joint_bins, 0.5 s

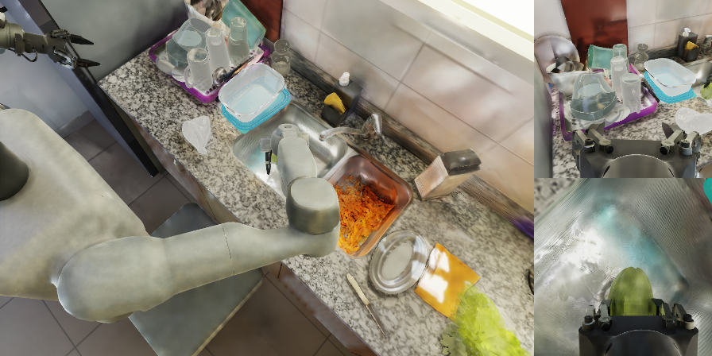R joints 21 60 -91 76 5 -5 -36, 581 -82 98, 25 23 -94, 68 65 34, 55. L joints 133 -48 -113 -122 -51 34 48, 304 456 438, 76 -30 -57, -38 -92 -3, 89. Camera 135 -425 1123, 30 29 -91, 69 -72 0

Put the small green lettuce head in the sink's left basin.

115 137 127 110 126 133 136 138 128 128 128 128 128 128 128 255
